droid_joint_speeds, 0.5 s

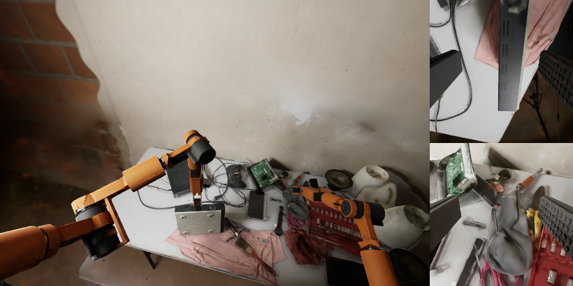R joints 112 -77 -85 -78 17 53 -8, 616 -400 179, 74 0 -67, -2 -100 -2, 73. L joints -131 -105 148 -64 -27 99 27, 511 61 233, 1 0 -100, -100 -7 -1, 73. Torso joints 150. Base. Camera 53 -1 943, 75 -1 -66, -1 -100 0

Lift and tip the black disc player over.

[0.00, 0.00, 0.00, 0.00, 0.00, 0.00, 0.00, 0.00, 0.04, 0.00, 0.04, 0.01, 0.02, -0.04, 0.00, 0.14, 0.000, 0.000, 0.000, 0.000]
